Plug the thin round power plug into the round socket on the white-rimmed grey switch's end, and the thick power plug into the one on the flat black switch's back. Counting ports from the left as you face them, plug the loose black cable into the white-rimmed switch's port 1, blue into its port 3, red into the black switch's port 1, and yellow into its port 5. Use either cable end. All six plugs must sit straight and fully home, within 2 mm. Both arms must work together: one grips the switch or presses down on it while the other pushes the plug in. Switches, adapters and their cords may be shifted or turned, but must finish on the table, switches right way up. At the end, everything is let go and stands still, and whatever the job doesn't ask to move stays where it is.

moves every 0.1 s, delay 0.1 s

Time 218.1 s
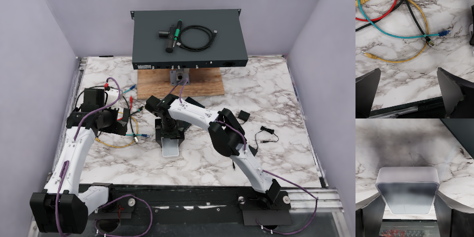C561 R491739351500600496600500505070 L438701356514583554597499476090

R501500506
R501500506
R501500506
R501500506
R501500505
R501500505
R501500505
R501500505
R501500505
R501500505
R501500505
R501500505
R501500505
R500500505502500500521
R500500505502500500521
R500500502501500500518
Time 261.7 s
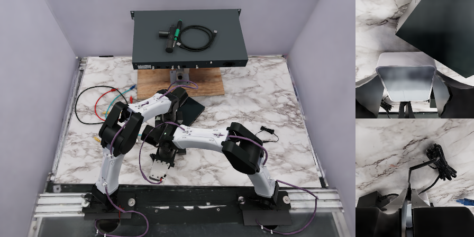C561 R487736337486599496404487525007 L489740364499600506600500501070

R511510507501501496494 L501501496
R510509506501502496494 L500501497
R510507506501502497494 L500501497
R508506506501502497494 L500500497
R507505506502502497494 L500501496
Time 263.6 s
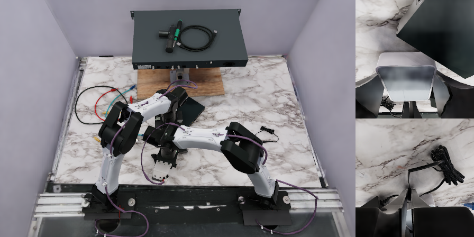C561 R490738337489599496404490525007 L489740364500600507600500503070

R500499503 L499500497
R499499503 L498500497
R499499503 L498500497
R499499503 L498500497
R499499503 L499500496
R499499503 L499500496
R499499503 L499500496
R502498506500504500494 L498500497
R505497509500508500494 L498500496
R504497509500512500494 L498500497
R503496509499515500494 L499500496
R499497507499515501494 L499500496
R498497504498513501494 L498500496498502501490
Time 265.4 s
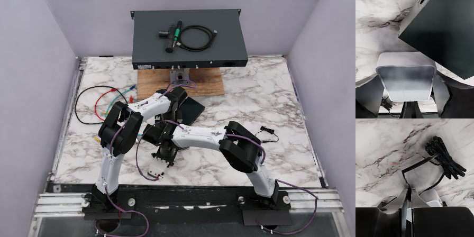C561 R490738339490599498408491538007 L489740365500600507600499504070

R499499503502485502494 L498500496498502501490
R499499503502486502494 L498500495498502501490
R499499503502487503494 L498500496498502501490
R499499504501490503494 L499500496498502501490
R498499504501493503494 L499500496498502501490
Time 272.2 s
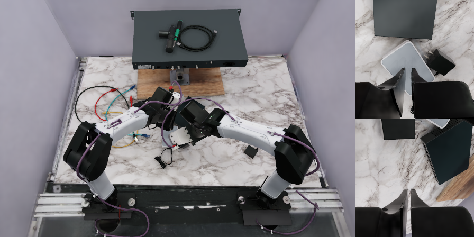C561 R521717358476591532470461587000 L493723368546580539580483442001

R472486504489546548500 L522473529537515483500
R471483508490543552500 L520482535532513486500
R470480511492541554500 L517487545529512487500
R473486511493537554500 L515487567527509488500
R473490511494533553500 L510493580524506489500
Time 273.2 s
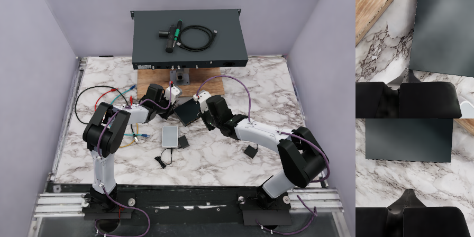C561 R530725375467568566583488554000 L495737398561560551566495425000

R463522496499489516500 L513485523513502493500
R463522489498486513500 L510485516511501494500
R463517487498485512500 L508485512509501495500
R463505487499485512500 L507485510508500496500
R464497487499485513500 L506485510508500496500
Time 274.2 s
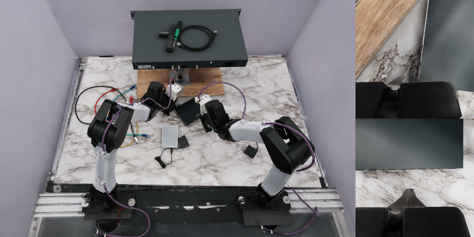C561 R529735377466567566585492552000 L497736402564555554565498424000

R472494486498487509500 L503488506505500497500
R475494487498488508500 L503490504503500498500
R481496488498490506500 L501492503
R488497491498493505500 L501494501
R493497494498495503500 L501495500
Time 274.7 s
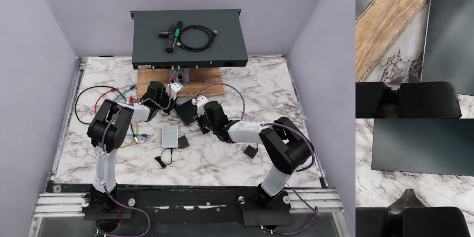C561 R523734375456565562580497560000 L498735403565552556565500424000

R496497497499497502500 L501495500
R498496499 L501495500
R500497500 L500496500
L500496501
R502500501 L500496500
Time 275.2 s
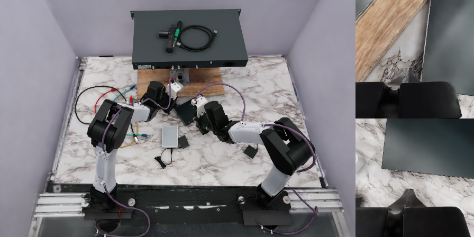C561 R522733374452564560578500562000 L498735403565552556565500424000

R502501501 L501496500
R502502501 L501496500
R502502501 L500496500
R502501501 L500496501
R502501501 L500497500
hold
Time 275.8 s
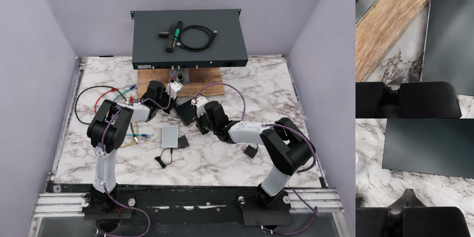C561 R522733373452565559578500562000 L498733403565551556565500424000

hold
hold
hold
hold
hold
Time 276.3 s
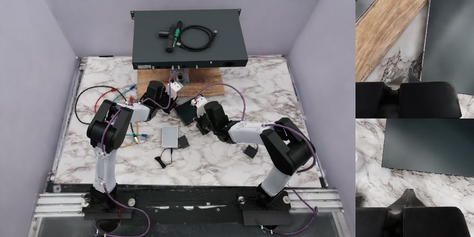C561 R522733373453565559578500562000 L498734403565552556565500424000

R494502503 L507502500500507500500
R490505505501502500500 L513505500499513500500
R488507505 L518507504499517501500
R486511504500501500500 L520512507499519501500
R487507506 L518523508498518503500
R487502510 L515530506496517504500
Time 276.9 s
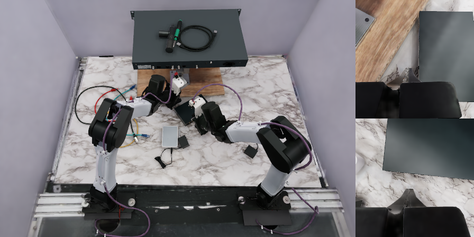C561 R520736373454567558578499563000 L505729406575548546553500415000

R489498511502502502500 L511529506497513503500
R492499507 L508523508498510502500
R495502503 L505520502499507502500
R496503502 L503519497499504502500
R494504504 L502519492498503503500
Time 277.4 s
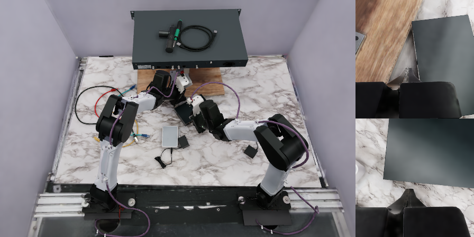C561 R519735376454565560579499562000 L510731409579548538543501410000

R492504506 L503520490498502503500
R489502511 L504520486498502503500
R488499514 L505521482497502503500
R492498509 L506520481498502503500
R498500500 L507515484499502502500
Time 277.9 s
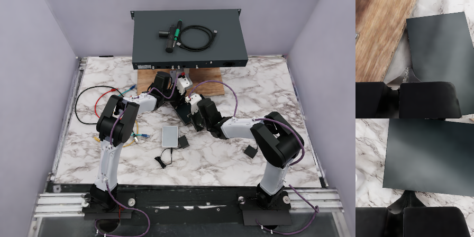C561 R516736379454566560579499561000 L511733407579549537542500409000

R501499495 L509513481499503502500
R504499492 L511512478498504502500
R507499487 L513514472497504503500
R509497483502500502500 L514516469495504503500
R511493481503499503500 L513517466494503506500
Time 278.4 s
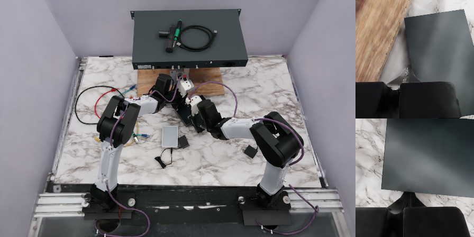C561 R519737375455568558579499562000 L513733403579550536541502409000

R511492480503499503500 L513518464493502508500
R512493478503499503500 L514517463492501510500
R512493477503499503500 L514515463492500512500
R512493476503499503500 L514514462492500512500
R512493476503499503500 L513512462492500512500
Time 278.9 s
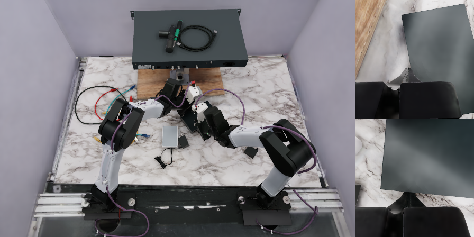C561 R525737366455568558579499562000 L520734394576557533539502408000

R511493478503499503500 L513511465493500510500
R511493479503499503500 L514509467494500508500
R510494481503499503500 L513509469495500506500
R509495482503499503500 L512509470495500504500
R507496485503499503500 L510510472495500503500
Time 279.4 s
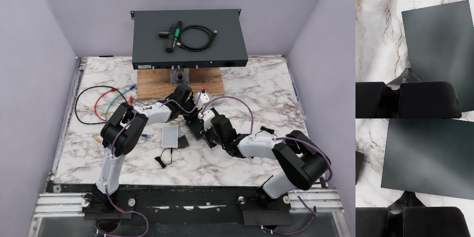C561 R531737357454568558578499563000 L526733385572562531537502407000

R506496487503499503500 L507511473495500503500
R504496489503499503500 L505513475496500503500
R504496490503499503500 L505513476496500503500
R501497493502499502500 L503513480496501503500
R500497496502499502500 L502512483496501502500
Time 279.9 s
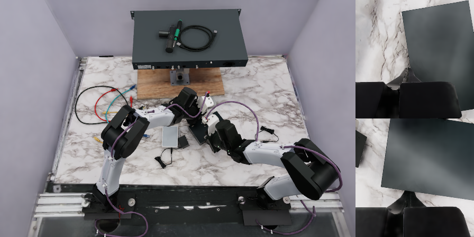C561 R533736353453567558578499563000 L528733381571563531538502407000

R498497499502499502500 L501512485496501502500
R498497499502499502500 L501512486496501502500
R498497499502499502500 L501512486496501502500
R498497499502499502500 L501512486496501502500
R498497499 L501512486497501502500
R497497500 L501510487497501501500
R496496502502500502500 L501508490497502501500
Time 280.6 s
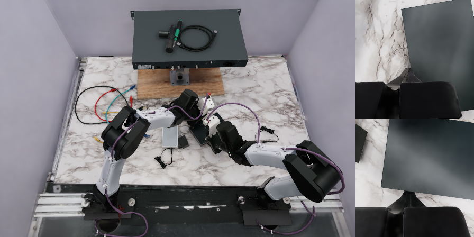C561 R534737352453567558577499563000 L528735380570564531539502408000

R496495504502500502500 L502505492497502500500
R496495505502500502500 L502504493497502500500
R496495504502500502500 L502504493497502500500
R496495505502500502500 L502504493497502500500
R496495505502500502500 L502504493498502500500
R496495505502500502500 L502504493498502500500
R497495505502500502500 L502504494498502500500
R497495505502500502500 L502504494498502500500
R497495504502500502500 L502504494498502500500
R497495504502500502500 L502504494498502500500
R497495504502500502500 L502503494
R497495504 L502504494
R497495504 L502504494
R502497493501498501500 L493504500496499503500
R507499482499496499500 L484504505495497505500
R514498482499493499500 L476498504493492509500
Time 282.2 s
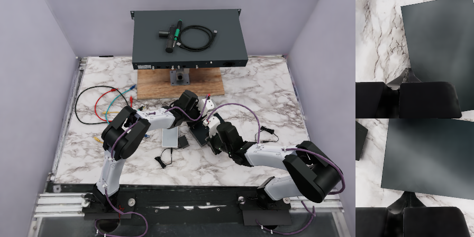C561 R534736351452566557577500564000 L527736379569565530539501408000

R521499485499491498500 L469491504492488512500
R537505497498491496500 L464482503492484514500
R553512507496494494500 L463473504494482515500
R565525507492495491500 L465469509499481515500
R564533499487493490500 L466468519503481515500
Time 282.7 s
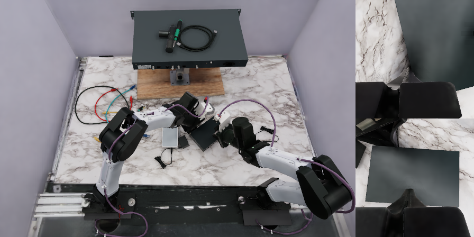C561 R545726361447554566576496565000 L520737367557580518545488412000

R559533498485493492500 L465473524505481516500
R556531499483494494500 L465479525505481516500
R544529501483496496500 L469482528508483515500
R532530499482498498500 L474482532510485512500
R506533497480496500500 L479488536512487509500
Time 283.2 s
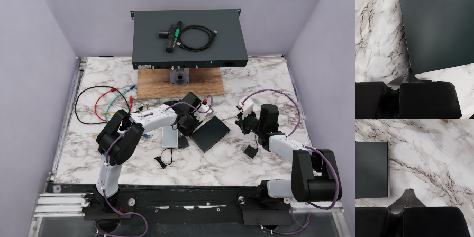C561 R568725376454553571579488560000 L514735361541590514556487418000

R489536497479495501500 L482495538514488507500
R479535498479495501500 L484500533514489506500
R475534498480496500500 L485504527514490506500
R476532486481497500500 L487504517513491505500
R482533476480499499500 L489499510513491504500
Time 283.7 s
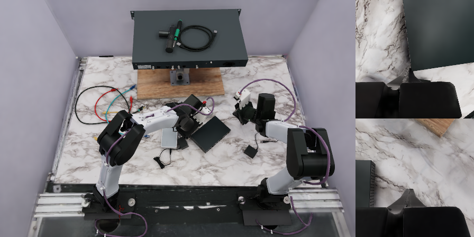C561 R561726387448553567575489566000 L513739357537592514560489420000

R491534468480501499500 L493492507514492503500
R498535468479501498500 L494490506515492503500
R502535468479502498500 L494491511515493503500
R503536468479501498500 L493491517515493502500
R503536468479501498500 L492491528515492502500
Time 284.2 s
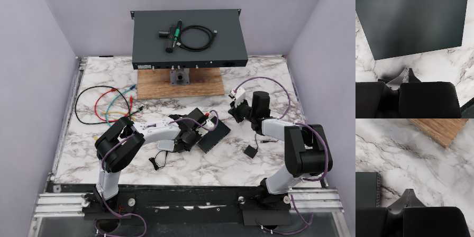C561 R559726387448553567575489566000 L514739345536592513558489419000

R502536468479501498500 L490491535515492501500
R502535468480501498500 L490490539515492502500
R502532468481501498500 L490490539515492502500
R502528470482500498500 L490490539515492502500
R502525472484500499500 L490490539515492502500
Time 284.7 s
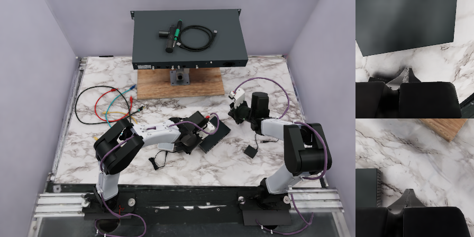C561 R559730385449557565575493565000 L514739344536592514559489420000

R501522475486500499500 L491490537514493502500
R501518480489499499500 L492491533513494501500
R501512485492499499500 L494491527511495501500
R500507491495499499500 L497492519509497501500
R500503495 L499495510506499501500
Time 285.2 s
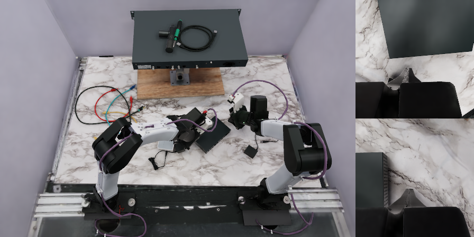C561 R560735379450564558575500566000 L513737352534591525563497423000

L500498505503500501500
hold
R500498502
R500498503
R499498503 L501500499
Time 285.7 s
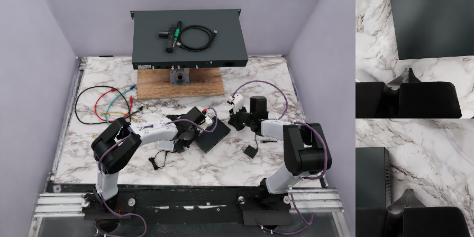C561 R560735378450566557575500566000 L512737354533590528563501423000

R499498503
R500498502
R500498503 L502500499
R500498503 L501500499
R500498502 L502500499
R500498502
R500498502 L500492497498501502500
R500498502 L497485494497502504500
R500498502 L496480498496505505500
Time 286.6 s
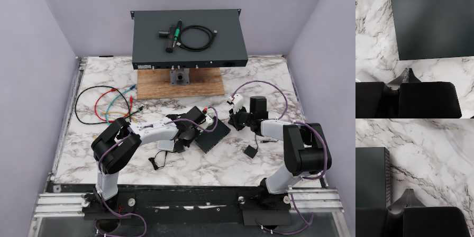C561 R560735379450565557575500566000 L513735354533590528563501423000

R500498502 L494479501496507506500
L487486509494509508500
L480495516492510509500
L475506521491509511500
L474517521489508512500
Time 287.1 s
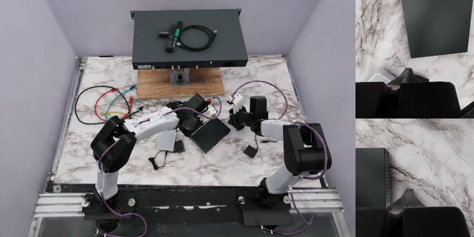C561 R560735379450565557575500566000 L513724363534590526558503418000

L479521513490507511500
L484518508491506509500
L489515500492505506500
L493513496493503504500
L494514493494502503500
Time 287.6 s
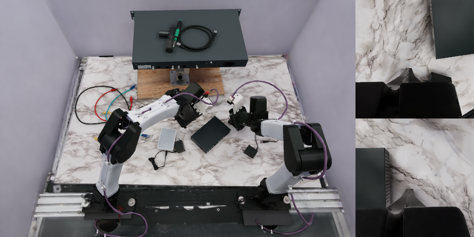C561 R560735379450565557575500566000 L509725369528594521553503415000

L494515491494501503500
L494514492494501503500
L494515492494501503500
L494514493494501503500
L495512494496500503500
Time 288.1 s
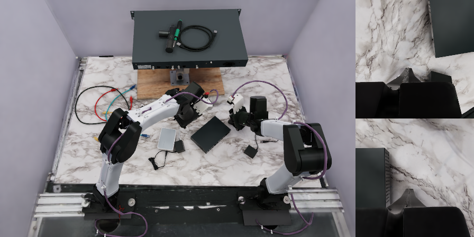C561 R560735379450565557575500566000 L508727368527594518552501415000

L496507496497500502500
L498502498
L499501498
L499500499
hold
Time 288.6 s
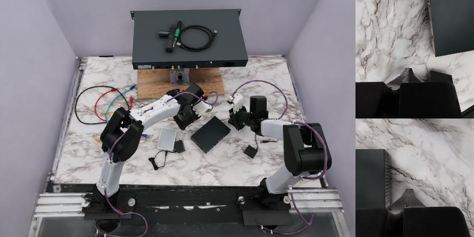C561 R560735379450565557575499566000 L507729367526595515552500414000

hold
L498507499501499499500
L497514499502499498500
L495521495
L497519495503498498500
L501508493504498496500
L505499490505498495500
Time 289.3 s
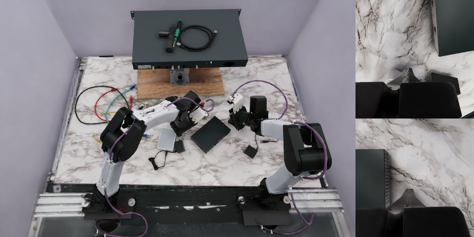C561 R560735379450565557575499566000 L502739362522597511552498415000

L507492485506498495500
L507491478505498496500
L508491473504499497500
L509492472504499498500
L507492472503498498500
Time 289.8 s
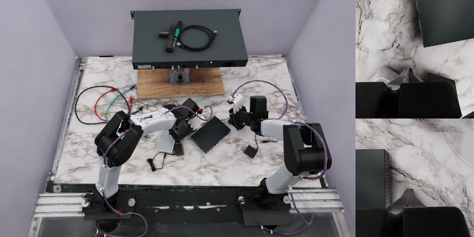C561 R560735379450565557575500566000 L503739354524596513552498415000

L506492472503498498500
L505492478503499498500
L506491483503499499500
L516489504506498495500
L526486520509497492500
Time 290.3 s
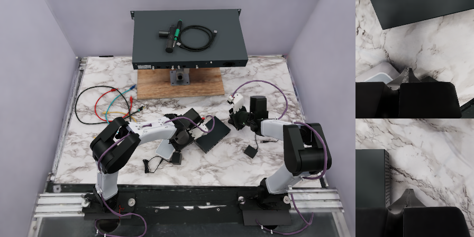C561 R560735379450565557575500566000 L503740346524596512551498414000

L529484524512496488500
L532482524515495484500
L530483518517495481500
L525483513517495480500
L523480509518495478500
